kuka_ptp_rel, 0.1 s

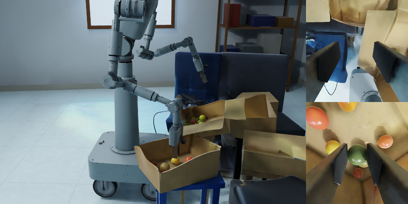R joints 110 -73 -79 -74 18 76 -3, 341 -499 147, 0 0 -100, -22 -98 0, 31. L joints -102 -110 130 -110 35 92 -27, 513 172 393, 40 1 -92, 0 -100 0, 57. Base. Head -24 71. Camera 393 -2062 1027, -11 93 -34, 99 11 0

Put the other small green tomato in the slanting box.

R: PTP_REL {A1 -0.54, A2 0.13, A3 0.04, A4 -1.60, A5 0.17, A6 0.83, A7 0.08}
R: GRIP(29.6)
L: GRIP(55.1)
